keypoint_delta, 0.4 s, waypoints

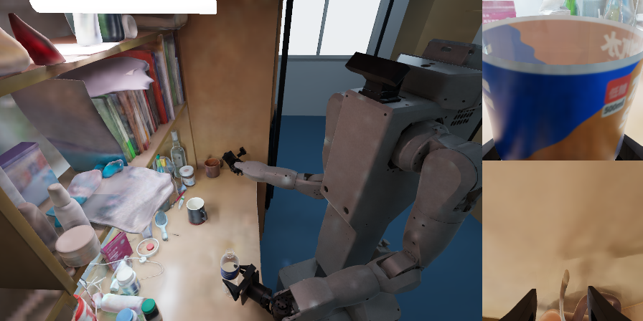R -88 811 1238, -35 23 91, 53 85 -2, 36. L -37 828 472, -80 8 59, 60 0 80, 63. Base. Camera 943, 0 56 83, 100 0 0

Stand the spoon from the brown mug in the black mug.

R497497504497495501501504500 L500500500475499467525500533 B500500500
